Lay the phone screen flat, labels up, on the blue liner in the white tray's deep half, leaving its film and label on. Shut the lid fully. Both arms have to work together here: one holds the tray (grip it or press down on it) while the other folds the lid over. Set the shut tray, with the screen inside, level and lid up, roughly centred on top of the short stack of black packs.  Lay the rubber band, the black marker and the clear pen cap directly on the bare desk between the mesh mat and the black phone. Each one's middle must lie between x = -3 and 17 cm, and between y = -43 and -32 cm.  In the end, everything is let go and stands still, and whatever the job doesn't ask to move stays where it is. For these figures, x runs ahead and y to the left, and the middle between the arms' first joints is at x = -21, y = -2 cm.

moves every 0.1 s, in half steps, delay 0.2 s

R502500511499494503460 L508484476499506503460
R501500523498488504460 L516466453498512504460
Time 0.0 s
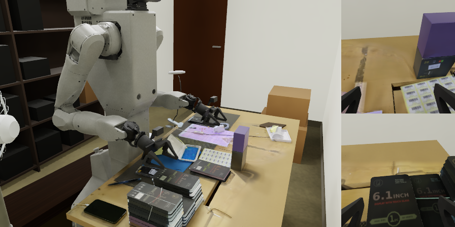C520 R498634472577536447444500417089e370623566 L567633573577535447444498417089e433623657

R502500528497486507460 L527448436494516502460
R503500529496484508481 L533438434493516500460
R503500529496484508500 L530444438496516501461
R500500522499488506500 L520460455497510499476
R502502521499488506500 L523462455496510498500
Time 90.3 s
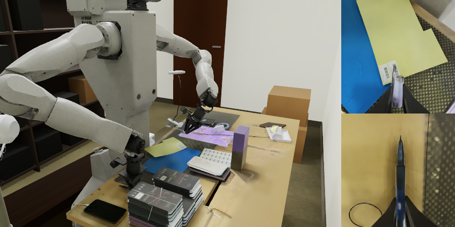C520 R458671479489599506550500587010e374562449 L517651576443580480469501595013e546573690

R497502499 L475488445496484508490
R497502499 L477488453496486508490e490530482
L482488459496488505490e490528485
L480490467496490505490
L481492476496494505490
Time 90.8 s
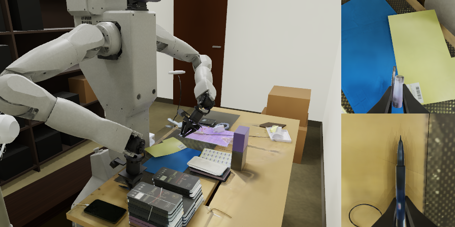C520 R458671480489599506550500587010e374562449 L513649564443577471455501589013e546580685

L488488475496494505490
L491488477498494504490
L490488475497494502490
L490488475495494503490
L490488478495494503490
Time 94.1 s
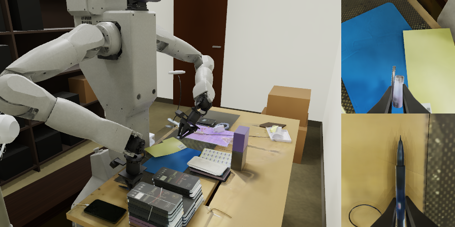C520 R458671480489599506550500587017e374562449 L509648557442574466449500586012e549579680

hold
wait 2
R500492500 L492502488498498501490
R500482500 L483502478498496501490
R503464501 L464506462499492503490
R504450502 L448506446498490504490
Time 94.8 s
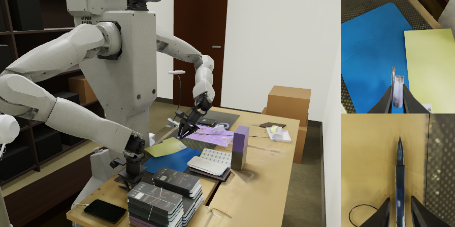C520 R457671480489599506550500587025e374561449 L509648556443574465448500585012e549580680

R508450497 L445506451496492505490
R517440493 L443504452497492507490
R519432499 L445506448499490506490
R523428501 L447506447498490504490
R533432492502500499500 L442504443496490505490
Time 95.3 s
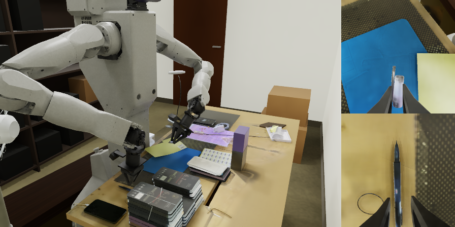C520 R458659481487599507551500586025e372557448 L498650544445572458439500579012e547589671

R541436486 L443506445496488505490
R545440484500502500500 L447508447496490505490
R555446477500502500500 L443508449497490507490
R561454476503502501500 L446506445499488506490
R569456473501502502500 L446506445498488504490
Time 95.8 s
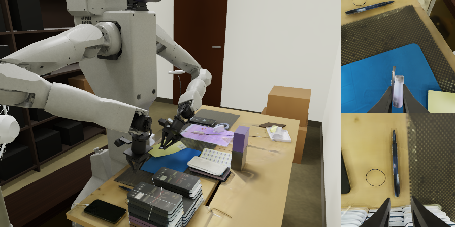C520 R465645478486599509552500585025e375555446 L486651530448569450432501573012e541600662

R569456470501502502500 L443506445496490505490
R569456473504502502500 L443506445497490507490
R567456471 L446508445499490506490
R567456471501502502500 L443506445496490505490
R566454472501502502500 L442504443496488505490
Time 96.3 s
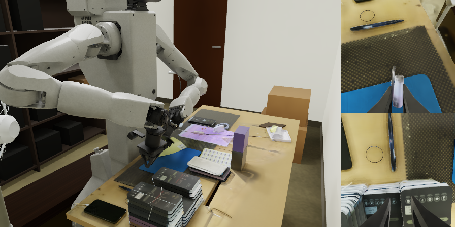C520 R478636472482598512555500584025e385556443 L476652518451567444425501566012e534609652

R562458474503502501500 L444506446499488506490
R548466482 L441506446499490506490
R534476486500500500500e534476489 L442508443499492503490
R523482491e528472488 L446508445501492502490
R519484489 L446510445503492501490
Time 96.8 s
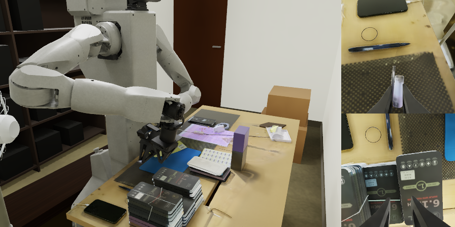C520 R490628466481597513556500583025e395556441 L464653504455564438419500558012e523618641

R519480492 L443512445504494499490
R512488499 L446514445504494499490e462516434
R504496502 L443512445505494497490e464512433
Re507482495 L446514445507496495490
R502498503e508480494 L455510444505496497490
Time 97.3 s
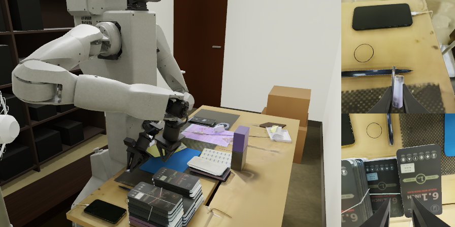C520 R492626464481597513556501583025e398552440 L452657492460567437415499553012e512624627

R507492495 L460512448503496498490
R509488496 L466520460505496497490
L473524470508498497490
R495508503 L475522481506500498490e489498466
R497504502 L484520487e499496474
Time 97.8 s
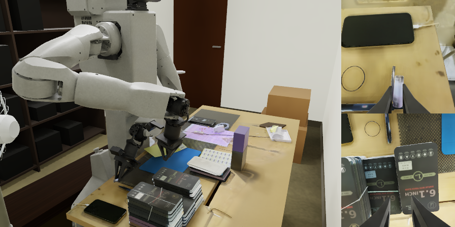C520 R493625465481597513556500583025e399550440 L442661479465571439413500549012e503626613

L492516488503500498490
L502514489
L500514490
L494512492
L495508493502500499490e510492483
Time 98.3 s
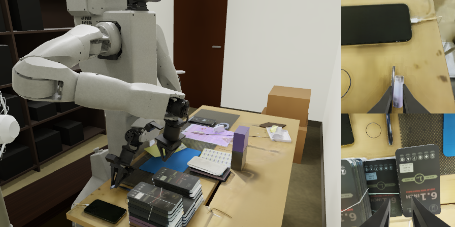C520 R493626465481597513556500583025e399550439 L440666478466574442413499549012e502626609

L498510497e514492485
L502508496
L507504493
L502502496
hold
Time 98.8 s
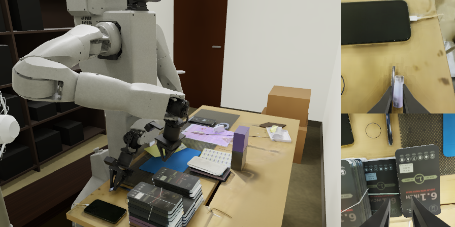C520 R493626465481597513556500583025e399550439 L439669478466574442413499549012e503625607

hold
hold
L501498497500500500519
L501498497500500500519
L502500499500500500516
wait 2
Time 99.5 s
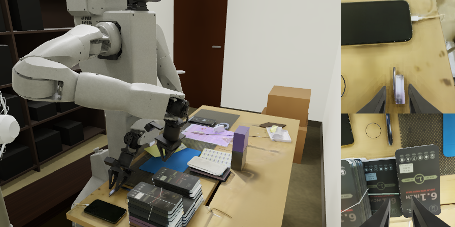C520 R493626465481597513556500583025e399550439 L439669477466574442413499549028e503625607

hold
hold
L501490502
L502480503
L507458507
L511442512497500502500
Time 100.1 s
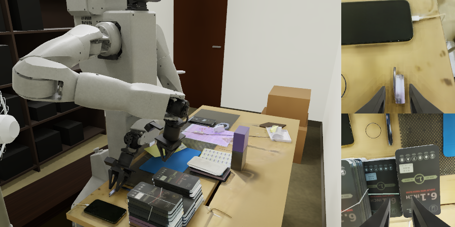C520 R493626465481597513556500583025e399550439 L439668477467575442413499549029e504624608

L531438525493502505500e557484524
L545442537491504504500e575478536
L563446542491504501500
L565446543492502503500
L544456536493502505500
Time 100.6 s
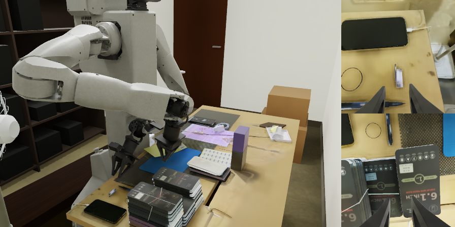C520 R493626465481597513556500583025e399550439 L444654482463571439414499551029e512622612

L529468529493502505500e552476527
L516488516e537482511
L509496506
L503494498
L496498501
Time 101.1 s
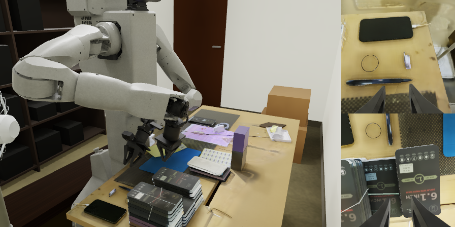C520 R493626465481597513556500583025e399550439 L454647488461567437414499552029e524618620

L496498501
hold
hold
hold
hold
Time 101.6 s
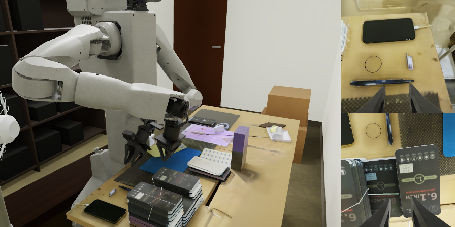C520 R493626465481597513556500583025e399550439 L454646488461567436414500552029e524617619

hold
hold
hold
hold
hold
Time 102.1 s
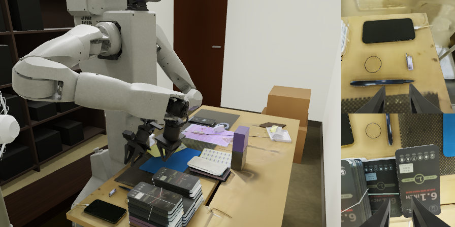C520 R493626465481597513556500583025e399550439 L454646488461567436414500552029e524618619

hold
hold
hold
hold
hold
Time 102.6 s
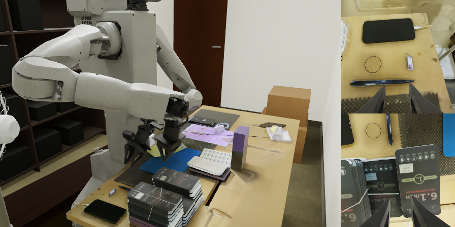C520 R493626465481597513556500583025e399550439 L454646488461567436414500552029e524618619

done
